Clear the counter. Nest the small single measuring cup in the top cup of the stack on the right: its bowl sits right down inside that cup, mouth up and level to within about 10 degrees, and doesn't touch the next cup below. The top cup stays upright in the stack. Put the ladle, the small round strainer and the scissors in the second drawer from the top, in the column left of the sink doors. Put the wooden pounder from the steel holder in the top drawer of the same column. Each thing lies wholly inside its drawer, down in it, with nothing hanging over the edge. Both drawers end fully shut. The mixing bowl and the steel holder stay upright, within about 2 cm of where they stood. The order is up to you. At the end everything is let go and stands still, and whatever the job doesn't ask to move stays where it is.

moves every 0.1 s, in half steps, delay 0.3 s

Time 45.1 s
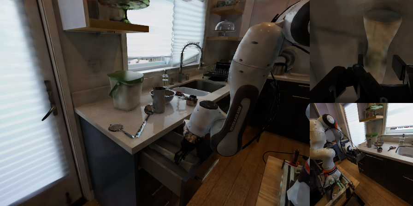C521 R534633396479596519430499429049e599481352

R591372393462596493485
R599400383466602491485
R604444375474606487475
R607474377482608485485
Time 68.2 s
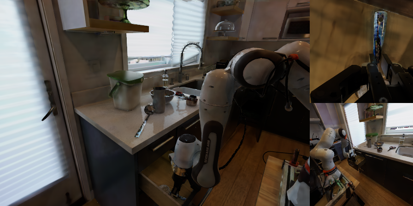C521 R530676382494600503452499412016e574512365

R500502504
hold
hold
R500498502500502500515
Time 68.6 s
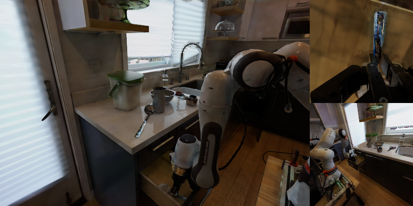C521 R530677383493600504450500413016e574513365

R502496500498502500516
R504470504498502500516
R508444506498502500509
R519400527
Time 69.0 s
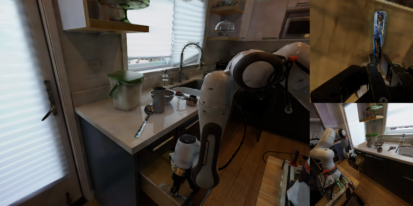C521 R529677383493600505450501413019e574513364

R533360545498504500500
R554334570498506500500
R566320586498504500500
R577320594498502498500
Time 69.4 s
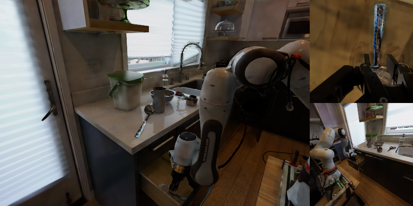C521 R528672386491599506449500414032e576509365

R581324596498500498500
R579332596498500498500
R577338598500500500500
R575344600502502500500
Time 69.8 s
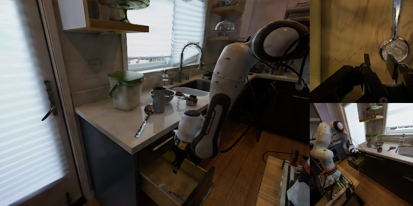C521 R532650401488599508443500418032e591493368

R573348600504504500500
R567350600504504500505
R563354600504506500505
R553356607506506500507
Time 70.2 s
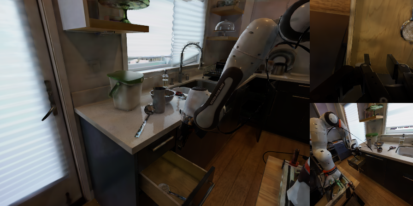C521 R540627420487599510439500421032e608480368

R547360617506506500500
R538366625508506500505
R530372633508506500500
R524382641508504500500
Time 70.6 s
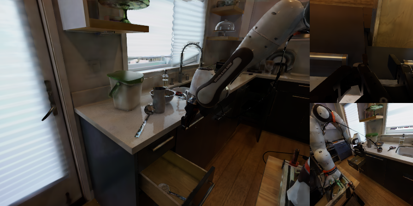C521 R547607437486598515434502425038e620473363

R522392649508504500500
R523406659508504500500
R523420667506504500500
R527442677506504500500
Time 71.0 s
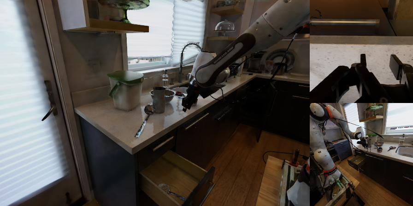C521 R550587458484596522429504430042e625472362

R529458685506504500500
R535480691506504500500
R540496693506504502500
R542516695508504504500
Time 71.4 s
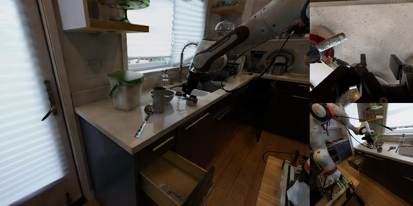C521 R554573481483594529425506434042e624474368

R544530695508502506500
R542546695510500508500
R540558697512500510500
R529570691512500512500
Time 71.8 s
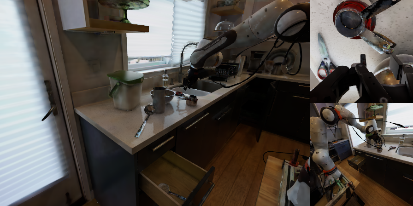C521 R560571508482592534421507439042e620482382

R523578685514498512500
R508574654512498510500
R500568624510496508500
R494542584506496506500
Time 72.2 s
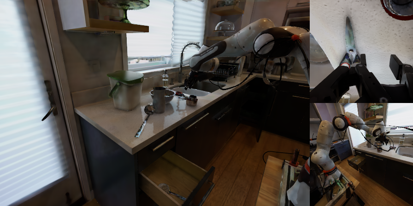C521 R566579532479589539419507442042e618496397

R494518554506494504500
R499500534504494504500
R505490522502494502500
R510490516
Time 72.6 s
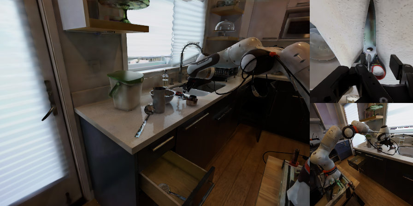C521 R567590547477587543418507443042e617512408

R512496512
R514502508
R510504504
R504504500
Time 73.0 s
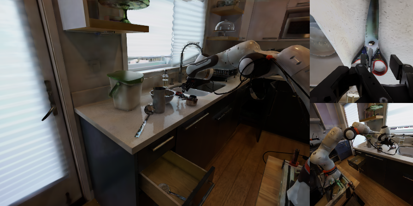C521 R565589550476586545419507442042e617515410

R498502496
R494500496
R496500496
hold
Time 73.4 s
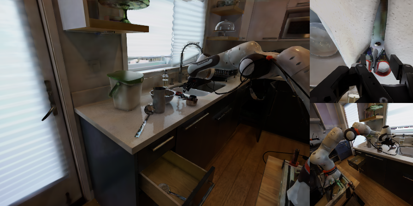C521 R567589551475586544419506441042e618517411

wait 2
R498514502498498502500
R496528506494496506500
R494542510494494508500
R496550516494494508500
R498544516498494506500
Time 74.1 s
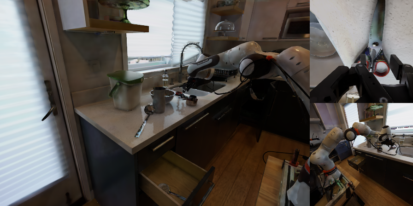C521 R567590551474587543420505440042e618517411

R500536516498496506500
R498526512
R498518510
R498514508
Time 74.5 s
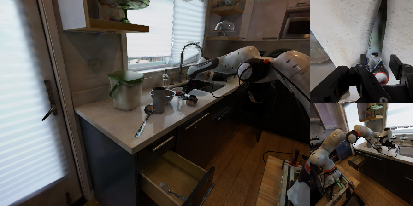C521 R566597551471587539422501438042e619522414

R498514506
R500510504
R502506504
R502504504
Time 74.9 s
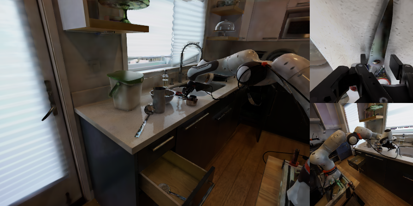C521 R566600552470587538422500437042e619526415

R502504504
R502504504502500502460
R502506506502500502460
R500506504502500502460
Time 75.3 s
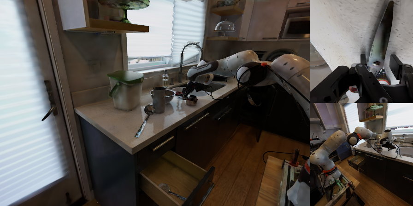C521 R566601552469587538422500437042e619526415

R500508504500500500470
R498508502500500500475
R498508502500500500475
R500488498500500500475
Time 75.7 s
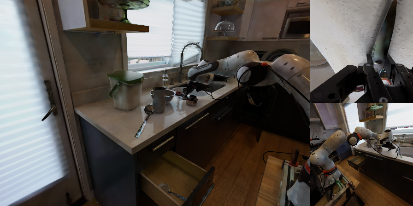C521 R566600552469587538422500437024e620526415

R502468496
R508436488
R513404482
R517390475
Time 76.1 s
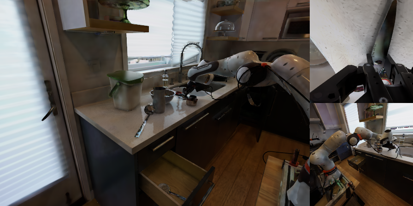C521 R566600553468587539422500437024e620527415

R523390465
R521420463
R517450464494500498490
R513472468494500498490
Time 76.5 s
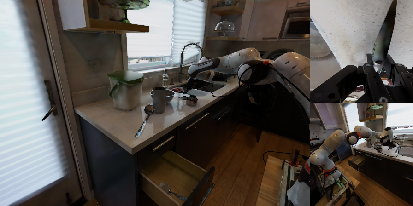C521 R566592554468585541422501437024e620523414

R511484472494500498490
R509484476
R509478478
R509476480
